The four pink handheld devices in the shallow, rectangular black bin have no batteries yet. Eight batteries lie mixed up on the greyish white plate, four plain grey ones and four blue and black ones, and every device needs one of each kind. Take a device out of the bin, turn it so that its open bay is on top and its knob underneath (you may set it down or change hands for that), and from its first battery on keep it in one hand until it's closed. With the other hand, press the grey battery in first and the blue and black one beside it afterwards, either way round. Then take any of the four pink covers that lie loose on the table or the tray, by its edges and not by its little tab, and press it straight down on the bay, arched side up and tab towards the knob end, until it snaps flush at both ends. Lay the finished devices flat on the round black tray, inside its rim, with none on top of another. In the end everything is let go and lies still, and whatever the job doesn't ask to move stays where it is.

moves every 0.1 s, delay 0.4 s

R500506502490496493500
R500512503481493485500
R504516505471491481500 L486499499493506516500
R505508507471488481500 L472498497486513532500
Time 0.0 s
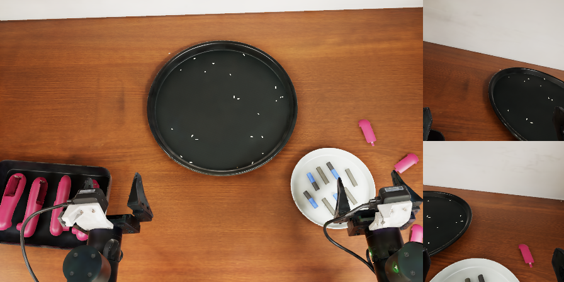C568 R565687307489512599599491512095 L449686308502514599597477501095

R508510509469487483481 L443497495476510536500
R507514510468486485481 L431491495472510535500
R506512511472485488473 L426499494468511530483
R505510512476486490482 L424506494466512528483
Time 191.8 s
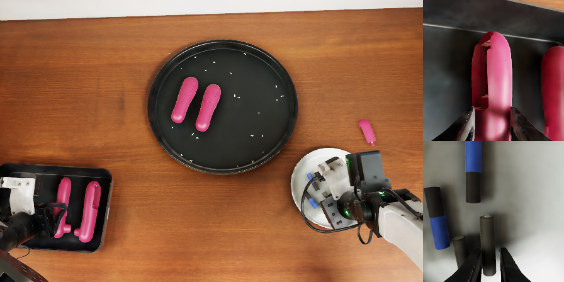C568 R560730305486596524589501545015 L409726303531580552595468493028

L494490505503500503490
L494490506503500503490
L494489506504500503490
L507475504505503508490
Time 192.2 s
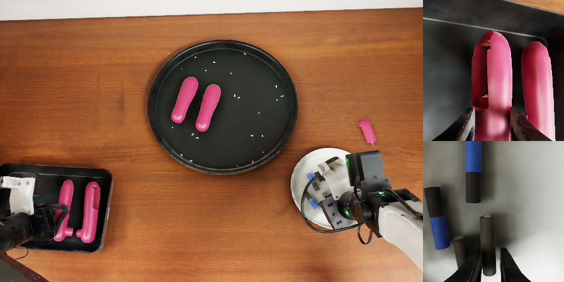C568 R560730305486596524589501545015 L412722301533581548594465495028

L519461501507505513490
L535460498508506520490
L546472493505505522490
L554487491504503525490
L551493493505501530490
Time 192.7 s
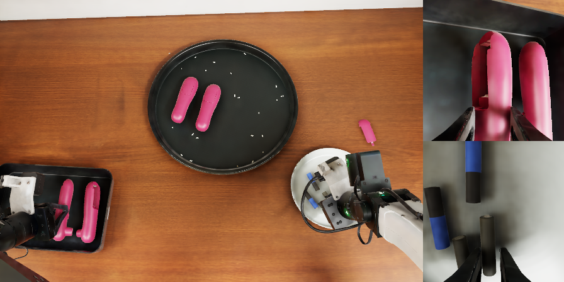C568 R560730305486596524589501545015 L413717301529582549595472491028

L557494498510502531490
L558492503513502530490
L566490506514504527490
L571486510515505525490
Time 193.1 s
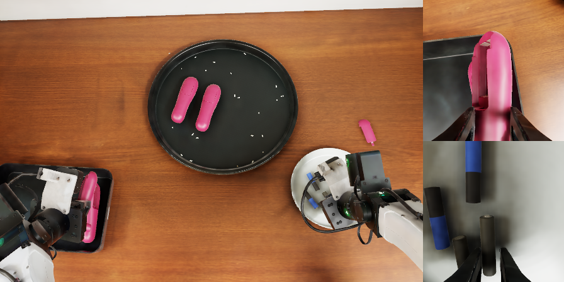C568 R560730305486596524589501545015 L434708301512583555596503474028

L571492509515505527490
L572490511517505527490
L573491512518506527490
L574495511518508526490
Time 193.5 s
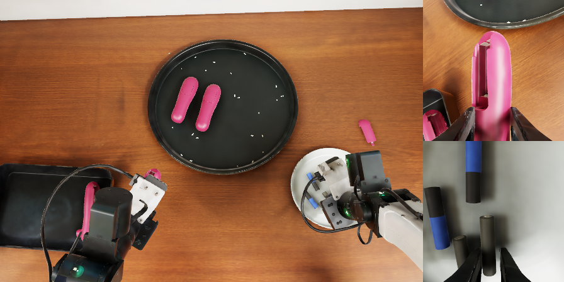C568 R560730305486596524589501545015 L466706301509577563578534448028

L564505511516507522490
L553514510514506519490
L535519508512504515490
L526522507510503512490
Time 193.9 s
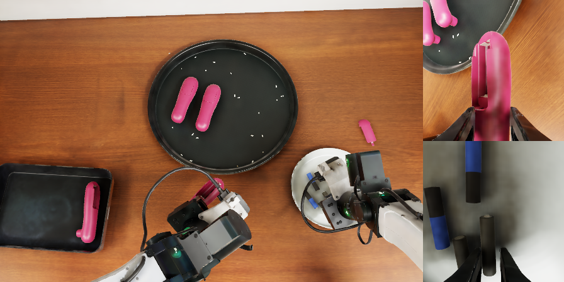C568 R560730305486596524589501545015 L494711300496574568550560437028

L510519506508501509490
L501516505506500506490
L499503506506500502490
L501494506505500501490
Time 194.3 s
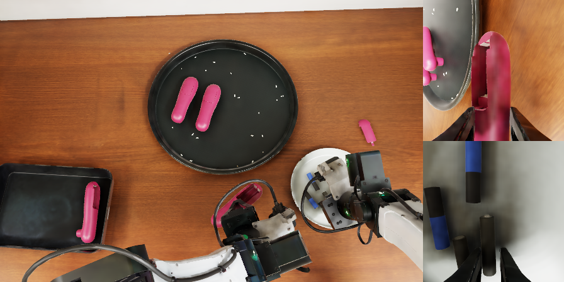C568 R560730305486596524589501545015 L509721300488567573531573438028

L498493504504500502490
L497494504504499502490
L497494504504499501490
L498494504504499501490
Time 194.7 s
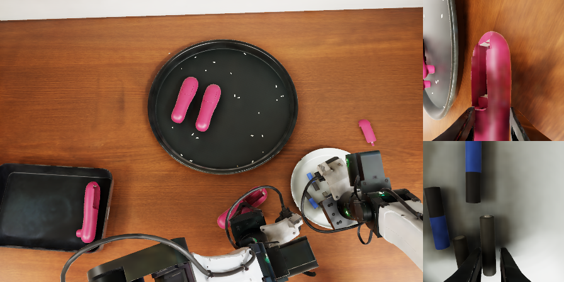C568 R560730305486596524589501545015 L510725301488565575528574440028

R500500499499500500484 L494502503504499503490
R500500499499500500484 L490510501503499505490
R500500499499500500491 L491512501503499504490
R500500499499500500491 L492512501502500503490
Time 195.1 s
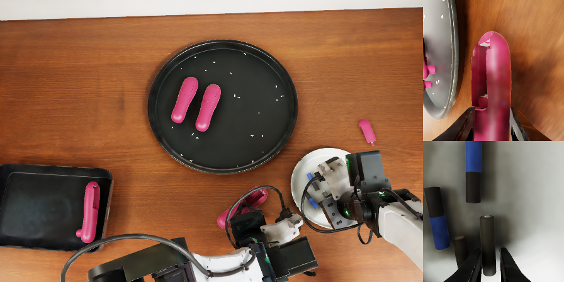C568 R560730305486596524589501545015 L510725301487565575528574439028

R500500499499500500491 L495508501
L495507501501500502490
R500480503501500500491 L496504500
R499460505 L497502500500500502490
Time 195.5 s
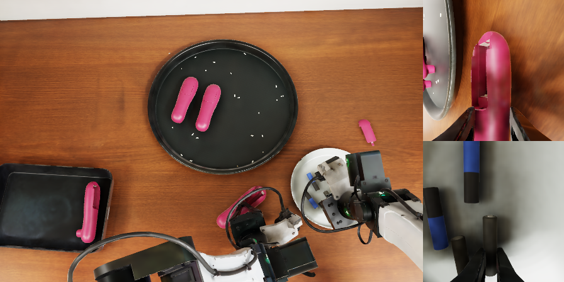C568 R560730306487596524589501545009 L510727302487563576528576442028

R499465509504500500491 L497502500500500502514
R497472523510500501491 L497502500500500501513
R498484518508500501491 L507496495497502497522
R498487515507500501491 L516489489494503494513
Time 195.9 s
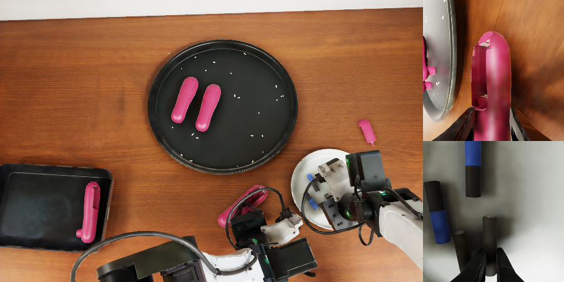C568 R561729300488598515589504545009 L511727302487563577529577442028

R498487515507500501491 L510491485489505489520
R498487515506500501491 L503493484484505483514
R482482521499519503491 L495494486481505476512
R465476527492538505491 L491498487478506472506
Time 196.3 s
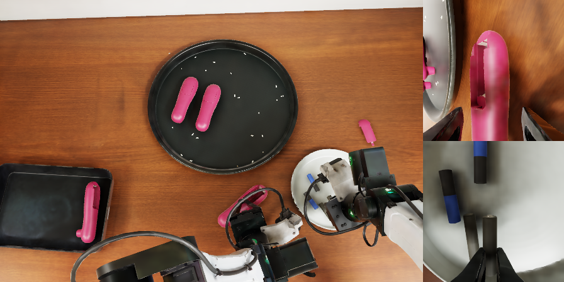C568 R561725302488598518589503545009 L510728301487564575526576440052

R446476528485547504491 L490498491478505467500
R439480524481551502491 L491498491478505465500
R435484521479551498491 L490500492480504465500
R433486521480551496491 L490502493481502465500
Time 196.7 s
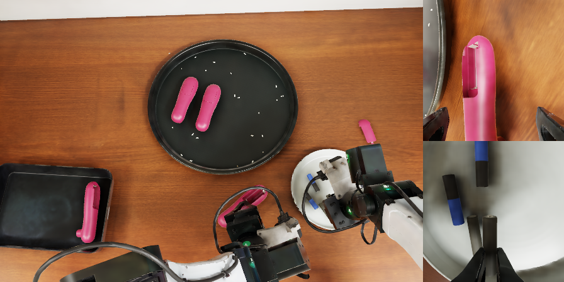C568 R556722304488598514593506535009 L511725297507575565540558429071

R433491519481547493491 L488512492483500470500
R433494517482544491491 L487520491484499474500
R441498514484537490491 L492519492488500481494
R449501511487531490491 L496518493490500486494
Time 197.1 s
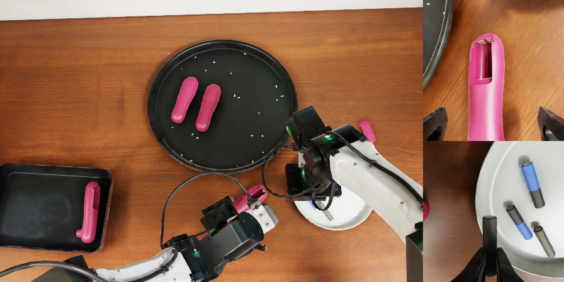C568 R536717309496599490599503489009 L507723298537576554559526423071

R463505508490523492491 L501510495495501490487
R472507506492517493491 L502506498497501493490
R482508502494511496491 L500505497497501496495
R488508500496507498491 L497505497497500498500
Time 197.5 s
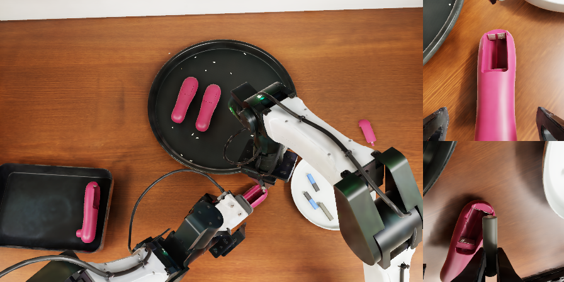C568 R519716312502595469588483455009 L505726299553569550565505424066

R492504499498503499491 L496503497
R493502500 L496503498
R493501501 L496503497
R493501501 L496503497
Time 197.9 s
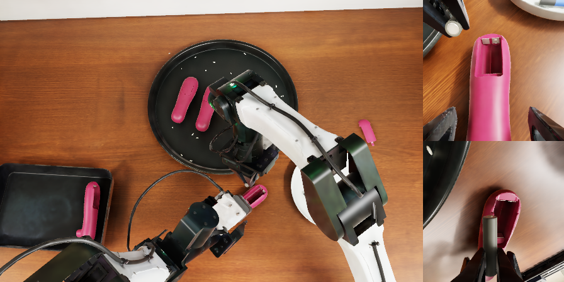C568 R513718313504592461579473445009 L506727299557566548564501423056

R493501501 L497502498
R493501501 L498501499
R495502499
R497501499
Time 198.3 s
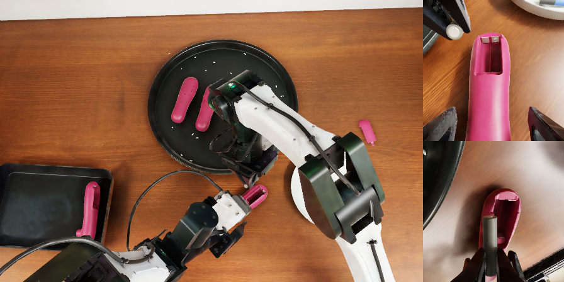C568 R513718313504592460578472444009 L506728299557567548564500423056

hold
hold
hold
L500501500500500500462
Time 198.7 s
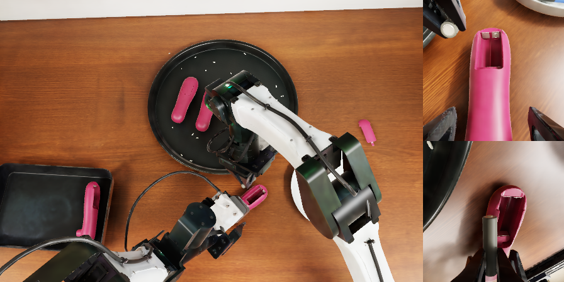C568 R512719313504592460579472445009 L505728298557567547564499424056

L500503500500500500462
L500503500500500501482
L499503499499500501489
L499503499499500501489
L499503499499500501489
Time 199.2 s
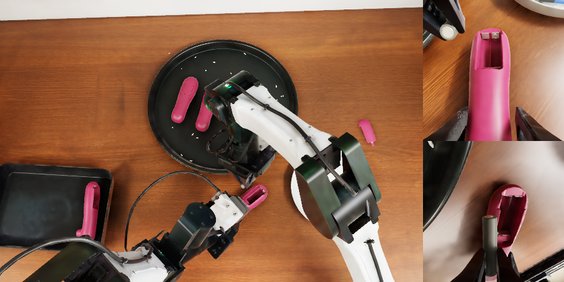C568 R512719313504592460579473445009 L505728299558566548564499424030

R503503500499500498491 L499503499494494497490
R505506499499499497491 L499503499488489492490
R505507499499499497491 L499503499486486489490
R504505499 L500502499485485489490
R504504499 L500503498488489491490
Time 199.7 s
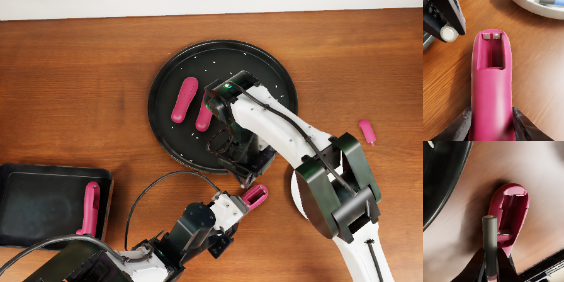C568 R512719313504592460579473445009 L505728299558566548565498424030

R504503499 L500502498491492494490
R504503499 L500503498494495497490
R504503499 L499503498496497499490
R504503499 L499503498497498500490
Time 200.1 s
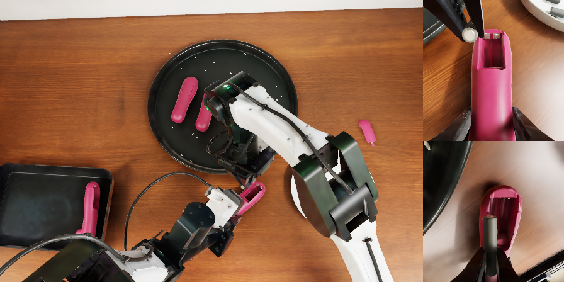C568 R512720313505591459578471445009 L506727299559565548574482435030

R504503499 L499503499
R504503499 L499503499
R503502498 L499503499
R502502499 L499503499
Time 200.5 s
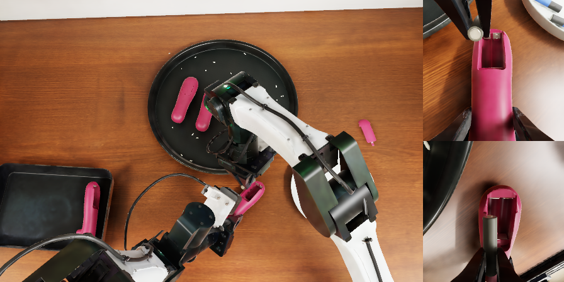C568 R512720313505591459578471445009 L506727299559565548575477438030

R502501499
hold
hold
hold
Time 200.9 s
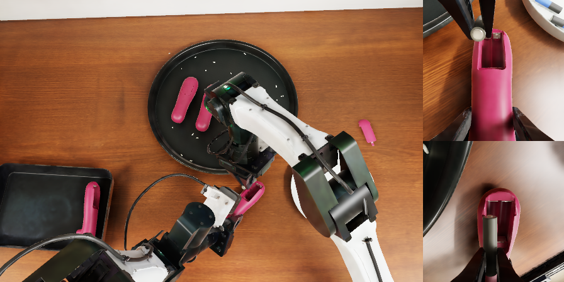C568 R512720313506591459578471445009 L506727299559565547575476439030

hold
R501502499498500499491
R502505497497500498491
R501507497497500498491
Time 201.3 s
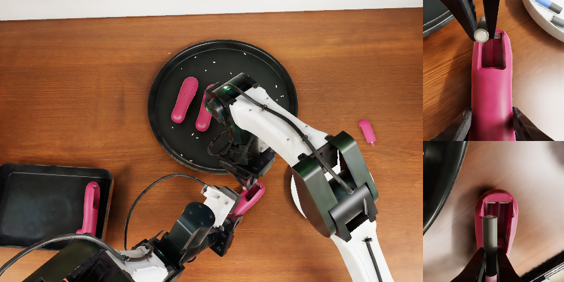C568 R513721312506591459578470445009 L506727299559565547575475439030

R500506498497500499491
R500503499
R500501500
R499500502500500500491
R499500503501500500491
R499500503
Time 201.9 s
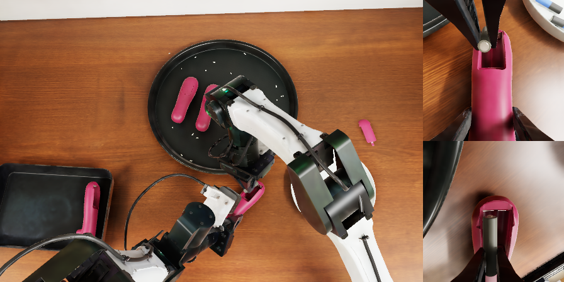C568 R513724311508589456577466447009 L506727299559565547575475439030

R499500503
R499500503
R500500503
R499500503
R499500503
R499500503
R499500503
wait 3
R500499501501501500514
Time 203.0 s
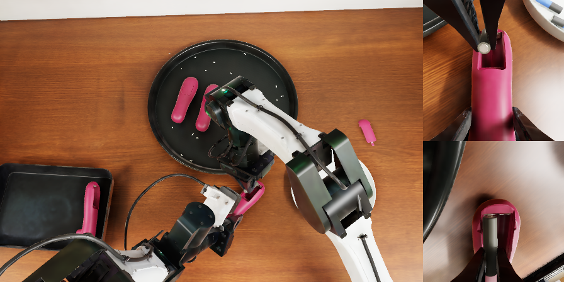C568 R513724312509589456577466447009 L506727299559565547575475439030

R500499501501500500508
R500499500500500500505
hold
hold
hold
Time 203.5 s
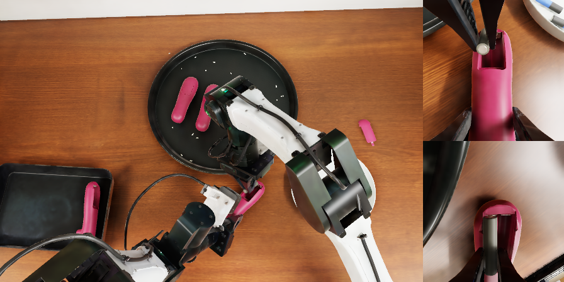C568 R513724312509590456577466447019 L506727299559565547576475439030

hold
R499490502503501501500
R498482505505501502500
R499484504505501502500
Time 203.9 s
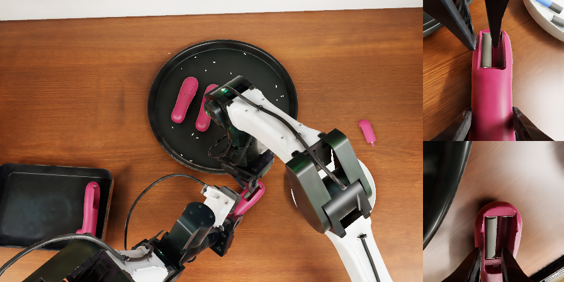C568 R513724312509590457577466447017 L506727299559565547576475439030

R499486504504501502500
R499486503504501502500
R499486503504501502500
R505490504502501500493
R511495504501501498493
R510495503
R509495503
R507495502
R506495501
R505495500
R505495500
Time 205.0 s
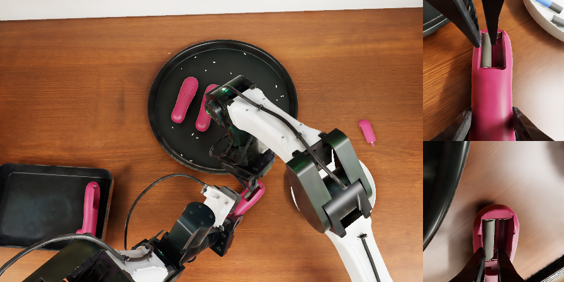C568 R514724313510590457577465446010 L506727299559565547576475439030

R505495500
R504495499
R502495499
R500495499
R499495500
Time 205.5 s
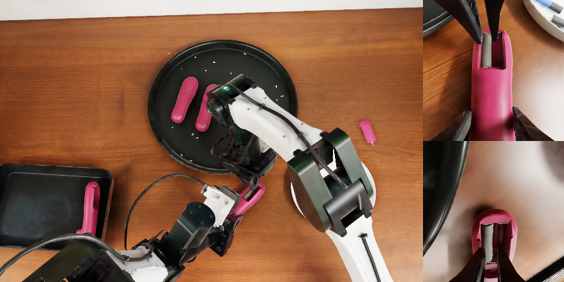C568 R515724313511590457577465446010 L506727299559565547576475439030

R500497500
hold
hold
hold
